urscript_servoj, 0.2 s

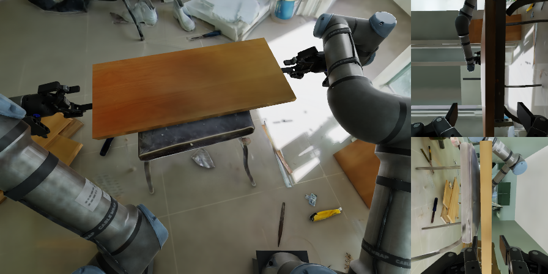R joints -103 -153 -35 -172 157 90, 669 -295 471, -17 98 0, 0 0 100, 36. L joints -37 -127 -84 -149 40 -90, 523 379 475, 22 -97 -1, 0 1 -100, 87. Camera 104 2 1027, 45 -1 -89, 0 -100 1
servoj([-1.8014, -2.6716, -0.6047, -2.9965, 2.7329, 1.5709]) # right
rq_move(151) # right
servoj([-0.6460, -2.2116, -1.4647, -2.6055, 0.6947, -1.5774]) # left
rq_move(1) # left

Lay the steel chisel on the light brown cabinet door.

servoj([-1.8092, -2.6892, -0.5778, -3.0071, 2.7252, 1.5324]) # right
rq_move(150) # right
servoj([-0.6370, -2.2166, -1.4556, -2.6075, 0.7035, -1.5756]) # left
rq_move(0) # left
